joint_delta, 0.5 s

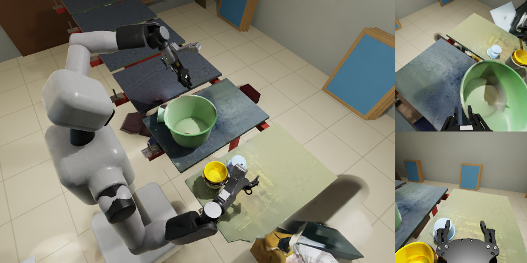R joints -5 9 33 -126 -2 47 49, 466 -316 150, 93 25 -28, 26 -97 -1, 70. L joints -120 55 114 -87 -81 54 -40, 513 189 210, 27 -48 -83, -77 -63 11, 23. Camera 64 -540 992, 33 49 -81, 83 -56 1

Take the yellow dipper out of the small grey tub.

L331691553400628484376501
